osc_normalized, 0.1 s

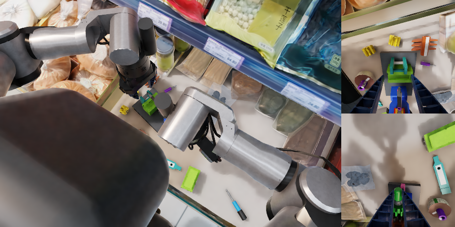R 319 -44 105, 18 -1 -98, -96 23 -17, 14. L 361 150 98, -2 -6 -100, 98 -21 -1, 52. Camera 112 -112 886, 28 18 -94, 54 -84 0

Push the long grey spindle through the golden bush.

[0.007, 0.017, 0.002, 0.000, 0.000, 0.000, 1.00, -0.003, 0.003, 0.044, 0.000, 0.000, 0.000, -0.02]
